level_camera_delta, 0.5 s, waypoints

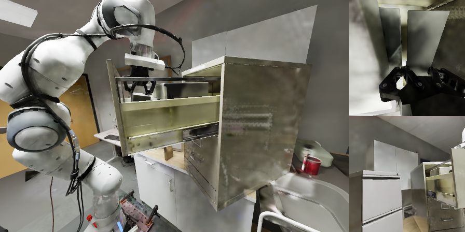R -167 30 523, -23 95 19, -92 -14 -37, 55. Camera 651, -1 23 97, 100 5 0

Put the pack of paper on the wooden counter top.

R495397492525503489460
